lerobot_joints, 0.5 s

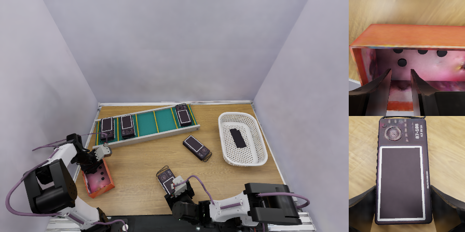R joints 84 86 22 22 46 30, 138 -18 36, 76 45 -47, 52 -86 2, 76. L joints 23 99 61 -50 15 82, 274 412 35, 12 -22 -97, -86 -51 1, 29. Camera -66 -8 887, 62 -3 -78, -5 -100 -1
{"right_j1.pos": 83.8, "right_j2.pos": 86.1, "right_j3.pos": 22.4, "right_j4.pos": 22.4, "right_j5.pos": 46.1, "right_j6.pos": 30.1, "right_grip.pos": 88, "left_j1.pos": 22.9, "left_j2.pos": 99.2, "left_j3.pos": 61.1, "left_j4.pos": -49.9, "left_j5.pos": 14.9, "left_j6.pos": 81.8, "left_grip.pos": 33}

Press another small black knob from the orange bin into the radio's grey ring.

{"right_j1.pos": 83.7, "right_j2.pos": 86.1, "right_j3.pos": 22.7, "right_j4.pos": 21.6, "right_j5.pos": 45.7, "right_j6.pos": 30.3, "right_grip.pos": 71, "left_j1.pos": 23.2, "left_j2.pos": 99.9, "left_j3.pos": 60.9, "left_j4.pos": -49.4, "left_j5.pos": 15.1, "left_j6.pos": 81.9, "left_grip.pos": 32}
